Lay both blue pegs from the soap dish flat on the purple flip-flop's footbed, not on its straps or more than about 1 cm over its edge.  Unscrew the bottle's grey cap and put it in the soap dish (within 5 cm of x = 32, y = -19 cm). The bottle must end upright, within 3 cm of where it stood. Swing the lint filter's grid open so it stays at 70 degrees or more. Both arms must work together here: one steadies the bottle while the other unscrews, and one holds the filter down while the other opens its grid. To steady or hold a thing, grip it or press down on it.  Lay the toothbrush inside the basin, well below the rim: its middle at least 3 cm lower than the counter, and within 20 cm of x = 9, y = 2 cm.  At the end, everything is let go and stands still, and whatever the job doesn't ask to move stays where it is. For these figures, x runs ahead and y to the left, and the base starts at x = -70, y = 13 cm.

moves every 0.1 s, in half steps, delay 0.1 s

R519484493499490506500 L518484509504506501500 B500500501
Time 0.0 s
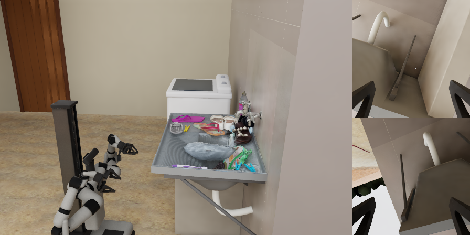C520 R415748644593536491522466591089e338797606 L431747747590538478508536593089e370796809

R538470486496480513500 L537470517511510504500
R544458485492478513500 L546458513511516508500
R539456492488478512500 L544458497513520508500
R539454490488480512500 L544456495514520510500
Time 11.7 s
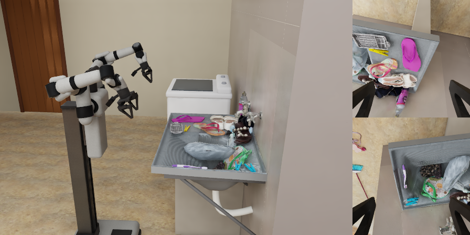C520 R449628617539592507516486598089e357595613 L457627786537592490494513599089e366595799

B519502513
B519502513
B519502513
B519502512
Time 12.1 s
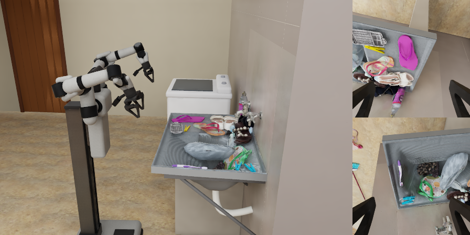C520 R457628619538592508513486598089e365595613 L460627788538592491492513599089e369595799

B519502512
B519502512
B519501513
B519501513
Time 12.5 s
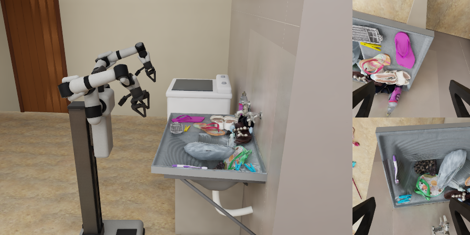C520 R464628622538592509511486598089e372595613 L463627791538592492489513599089e371595799

B519501512
B519502512
B519502512
B519502513
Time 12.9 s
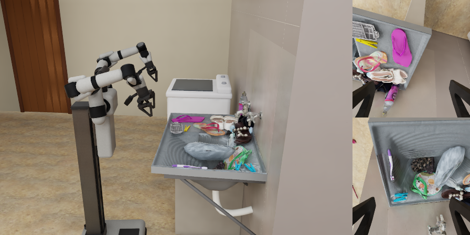C520 R471628624538592510508486599089e380595613 L466627793538592493486513598089e374595799

B519502513
B519501513
B519501513
B519501512
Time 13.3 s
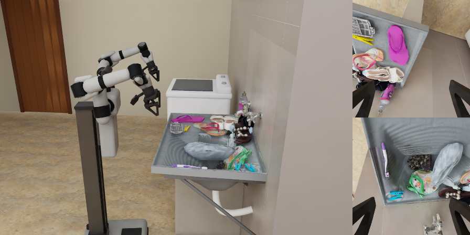C520 R478628627538592511505486599089e387595613 L468627796538592494484513598089e376595799

B519502512
B519502512
B519502512
B519502513
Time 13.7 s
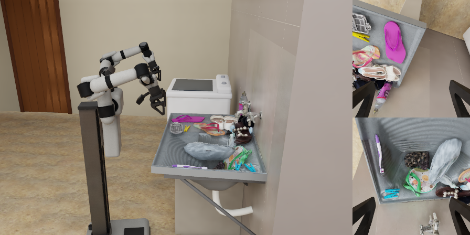C520 R485628630537592512503486599089e395595614 L471627798538592495481513597089e379595799

B519501513
B519501512
B519501512
B519502512
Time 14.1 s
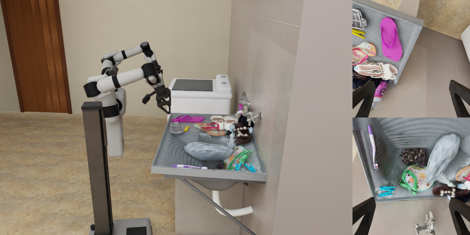C520 R492628633537592513500486599089e402595614 L473627801539592496479513597089e381595800

B519502513
B519502513
B519502513
B519501512
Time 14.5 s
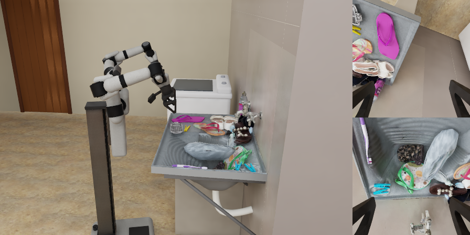C520 R499628637537592514497486599089e410595615 L476627804539592497476513596089e384595800

B519501512
B519501512
B519501513
B519502513
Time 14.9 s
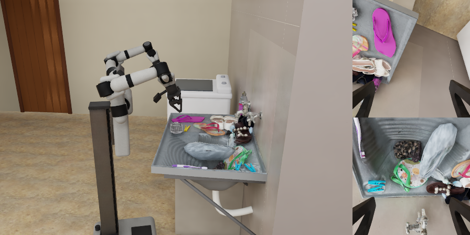C520 R506628640536592515495486599089e417595616 L478627807539592498473513595089e386595800

B519502513
B519502512
B519502513
B519501513
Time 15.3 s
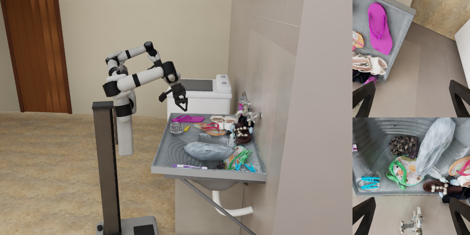C520 R513628644536592516492486599089e424595618 L480627810539592499471513595089e389595801

B519501513
B519501513
B519501512
B519502512
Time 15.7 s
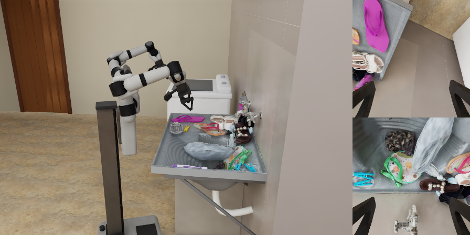C520 R519628648535592517489486598089e432595619 L482627813539592500468513594089e391595801

B519502512
B519502512
B519501513
B519501513
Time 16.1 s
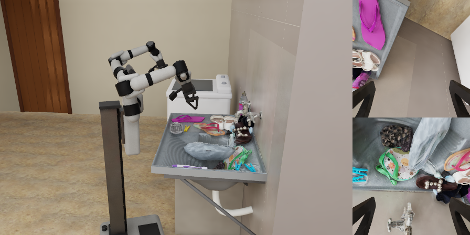C520 R526628652535592517487486598089e439595621 L484627816539592501466513593089e393595802

B519501513
B519501512
B519502512
B519502512
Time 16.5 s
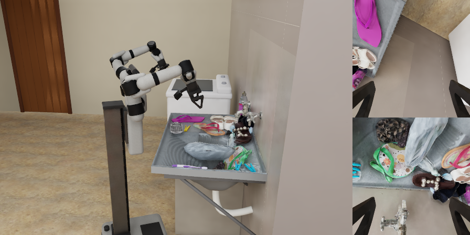C520 R532628656535592518484486598089e446595623 L486627819539592502463513592089e396595803

B519502513
B519501513
B519501513
B519501512
